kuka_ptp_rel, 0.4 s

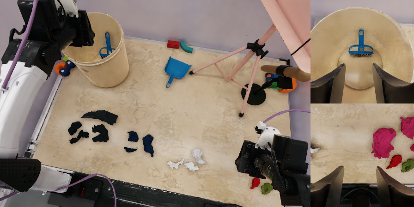R joints -1 63 52 -58 0 0, 204 -302 129, 36 -1 -93, -1 -100 0, 50. L joints 2 101 102 -30 -2 0, 511 323 297, 87 4 -48, 4 -100 0, 41. Camera 147 10 755, 32 6 -94, 19 -98 0

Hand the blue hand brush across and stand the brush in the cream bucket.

R: GRIP(49.9)
L: PTP_REL {A1 0.02, A2 -4.31, A3 -4.35, A4 0.64, A5 -0.14, A6 0.32}
L: GRIP(42.2)
